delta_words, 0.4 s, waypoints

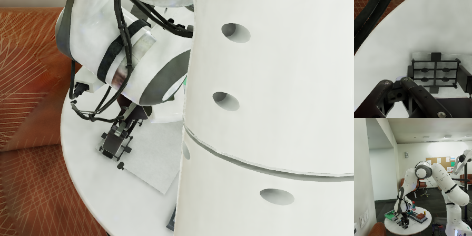R 173 687 552, 0 100 0, 36 0 93, 62. Camera 702, 30 69 66, 92 -40 0

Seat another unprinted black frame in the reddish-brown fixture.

R right 44 up 55 near 29 tipaway 0 close 41
